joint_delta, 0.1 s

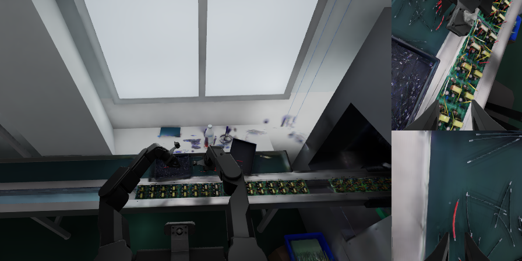R joints -76 5 97 -18 -20 66 6, 611 -125 29, 9 18 -98, 99 12 11, 15. L joints 68 -20 -66 52 93 -31 -75, 562 48 162, -8 -62 -78, -81 -42 42, 31. Camera -109 -54 1141, 70 -1 -72, -3 -100 -2

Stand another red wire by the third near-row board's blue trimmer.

R502489525515526498456497 L500500500500500500500501
